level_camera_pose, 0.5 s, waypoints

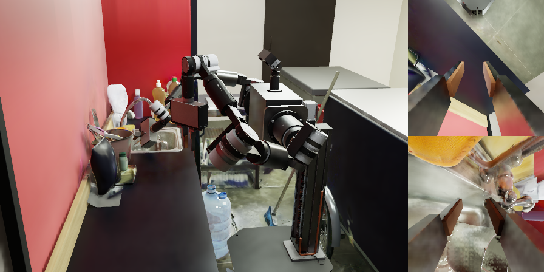R -372 766 2011, -66 58 48, -11 -70 70, 35. L -53 523 1332, 1 100 0, 74 -1 -67, 28. Camera 774, 0 34 94, 100 0 0
R407691753434558548489430570035 L487631583501600500574499433028

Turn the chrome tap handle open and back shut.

R407685753434558548489429570034
